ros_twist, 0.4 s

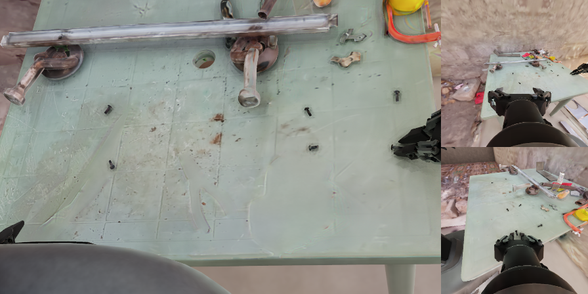R 472 -239 10, 26 62 -73, 92 -39 0, 20. L 304 331 183, 80 -20 -57, -24 -97 1, 103. Camera -18 -192 852, 51 24 -83, 7 -97 -24

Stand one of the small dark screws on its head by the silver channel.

right_twist: {linear: {x: 0.004, y: -0.001, z: 0.003}, angular: {x: 0.00, y: 0.00, z: 0.00}}
right_gripper: {position: 0.020}
left_twist: {linear: {x: 0.000, y: 0.000, z: 0.000}, angular: {x: 0.00, y: 0.00, z: 0.00}}
left_gripper: {position: 0.103}
